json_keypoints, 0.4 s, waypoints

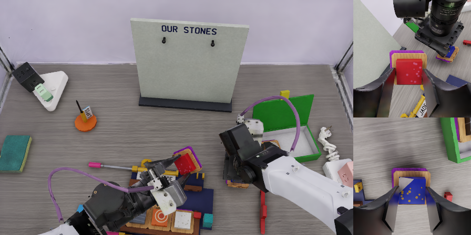R 334 -173 50, 52 -10 -85, -13 -99 3, 40. L 282 -15 199, 56 -83 0, -72 -48 -50, 40. Camera -11 2 861, 54 -1 -84, -1 -100 1
{"right": {"points": [272.1, -161.4, 152.6, 338.0, -143.8, 49.4, 330.0, -202.7, 51.5]}, "left": {"points": [214.8, 84.8, 199.6, 260.5, -29.1, 184.3, 303.5, -0.2, 213.8]}}

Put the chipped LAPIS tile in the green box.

{"right": {"points": [294.4, -214.3, 199.4, 363.4, -207.5, 100.9, 362.6, -227.5, 100.9]}, "left": {"points": [201.1, 51.1, 198.5, 282.9, -34.4, 176.6, 296.2, -21.1, 183.4]}}
